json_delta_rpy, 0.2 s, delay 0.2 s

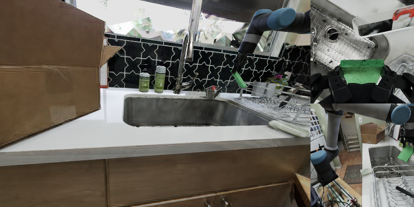R 497 -475 192, 15 1 -99, -24 -97 -5, 66. Camera 484 432 215, 48 -81 -33, -84 -54 10

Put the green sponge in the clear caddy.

{"arm": {"position": {"x": 1.5, "y": -1.7, "z": -0.1}, "grip": 0.30}}
